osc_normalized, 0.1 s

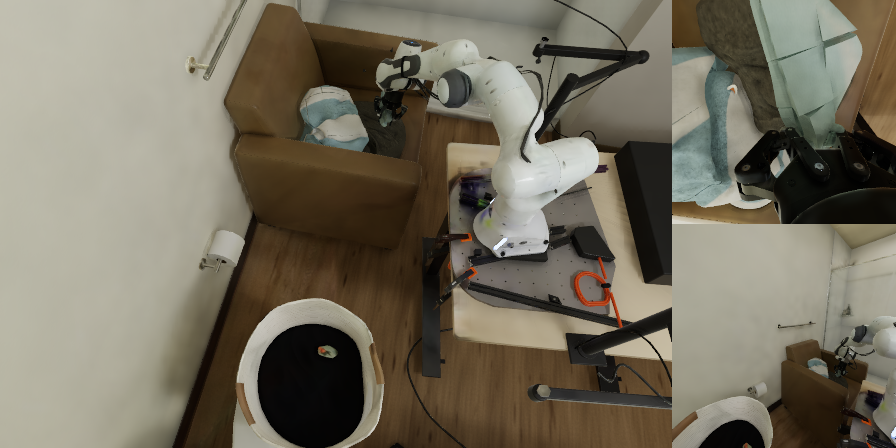R 338 -593 -210, 16 22 -96, -97 24 -11, 45. Camera 439 621 1191, 4 -45 -89, -100 -9 0

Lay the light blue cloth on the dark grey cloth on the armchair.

[0.006, 0.007, -0.041, 0.002, -0.003, -0.001, 0.83]
